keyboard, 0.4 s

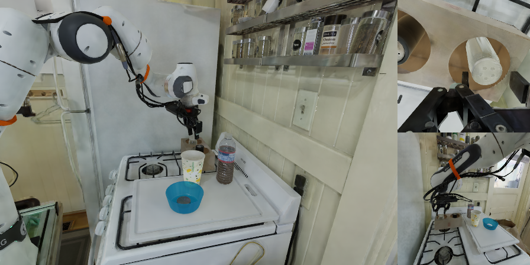R -10 347 946, 13 98 13, -56 -4 83, 54. Camera 504, 1 33 94, 100 -4 0

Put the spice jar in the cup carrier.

> a7 r59 s10 z33
